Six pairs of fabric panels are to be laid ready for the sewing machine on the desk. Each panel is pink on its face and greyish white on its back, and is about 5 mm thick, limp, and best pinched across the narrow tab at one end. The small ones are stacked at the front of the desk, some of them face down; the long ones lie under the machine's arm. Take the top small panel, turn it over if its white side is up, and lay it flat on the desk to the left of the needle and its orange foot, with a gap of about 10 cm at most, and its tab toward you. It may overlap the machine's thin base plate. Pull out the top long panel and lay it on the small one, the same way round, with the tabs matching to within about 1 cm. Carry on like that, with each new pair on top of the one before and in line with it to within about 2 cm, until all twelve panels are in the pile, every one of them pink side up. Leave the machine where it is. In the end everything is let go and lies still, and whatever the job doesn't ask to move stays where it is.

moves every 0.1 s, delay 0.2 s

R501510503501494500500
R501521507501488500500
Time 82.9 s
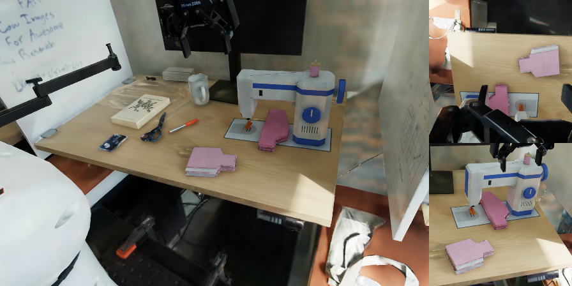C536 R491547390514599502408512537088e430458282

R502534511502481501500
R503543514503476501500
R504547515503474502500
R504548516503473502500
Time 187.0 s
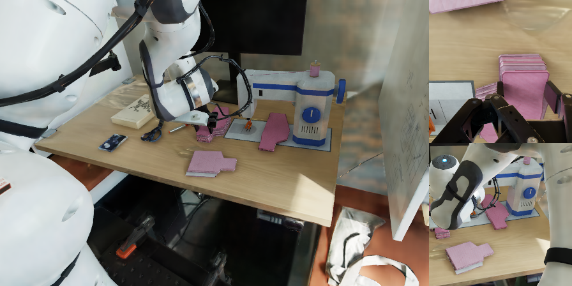C536 R474642463509596526406500534053e468504362

R499500497
R499500498
hold
hold
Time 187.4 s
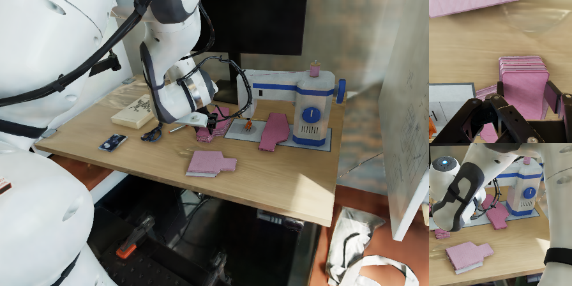C536 R474643462510596527406500535053e468504362

hold
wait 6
R500498499499500500536
R500497499499500500536
R501497499499500500535
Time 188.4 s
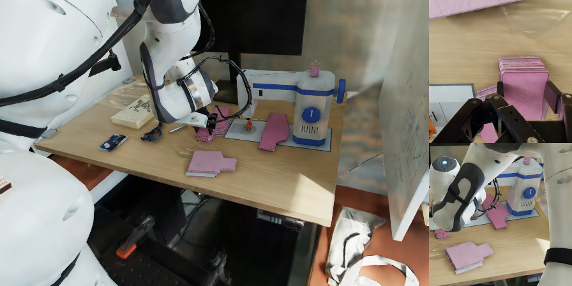C536 R474643462510596527406500535053e468504362

R501497499499500500525
R499487494499495500516
R497478490499489500507
R499473482498481500500
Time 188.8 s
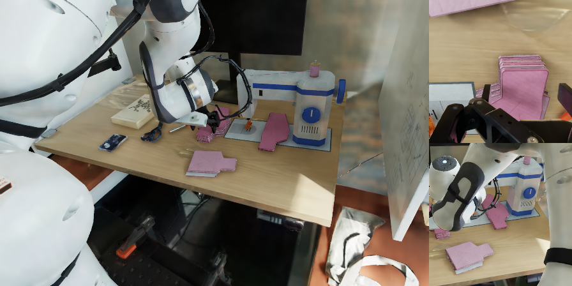C536 R474642463510596527406500535085e468503362

R503473476498476500500
R510480470498474500500
R514487467498473500500
R515491467498472501500
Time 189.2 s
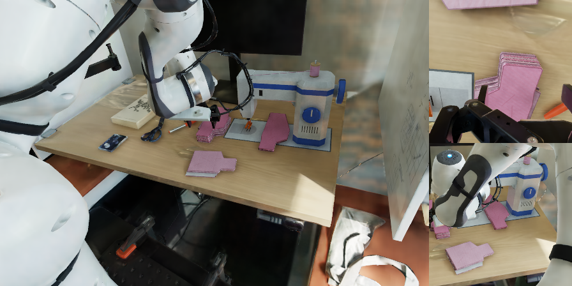C536 R474635458505596528401501516088e473498356

R514493468498471501500
R513493470499471501500
R513492471499471500500
R513492472499471500500
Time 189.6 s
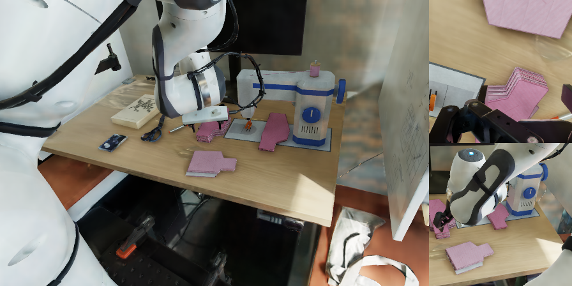C536 R479633450498596528400500493088e481495348

R513492473499471500500
R513493475499471500500
R514494476499471501500
R513496479499471501500
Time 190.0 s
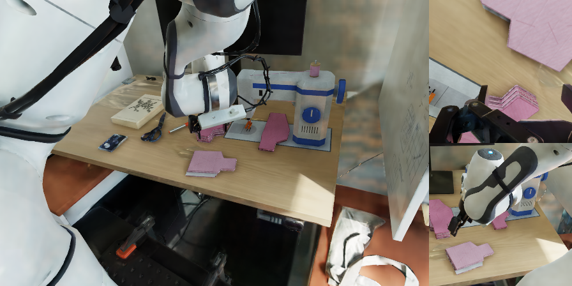C536 R484632439491597524407501463088e491494338

R513498481500472502500
R512500484500472502500
R511502486500472502500
R511504489501472502500
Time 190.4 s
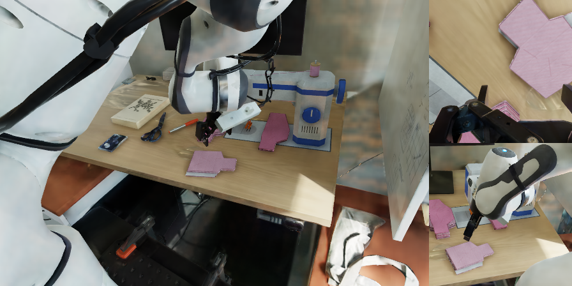C536 R488632430486597519421501439088e498495330

R511505491501472502500
R512507493501471502500
R514507495501471502500
R515507497502472501500
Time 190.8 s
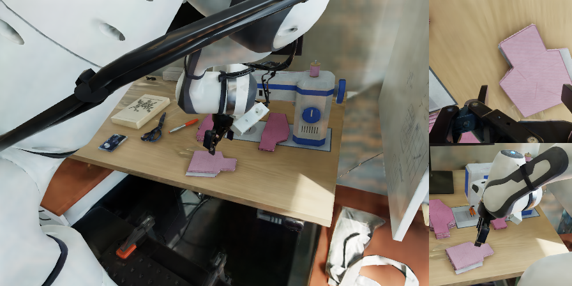C536 R490635424483598513438500422088e502498326

R516508498502472501500
R516509498502473501500
R515510499502475502500
R512506503502482502500
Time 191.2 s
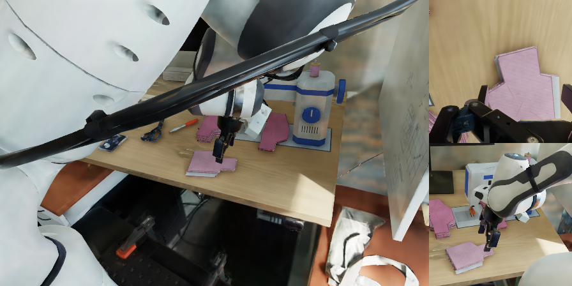C536 R493639418481598506465499406088e505502323

R509506507502488503500
R506506509502493502500
R505506510502495502500
R506507510502496502500
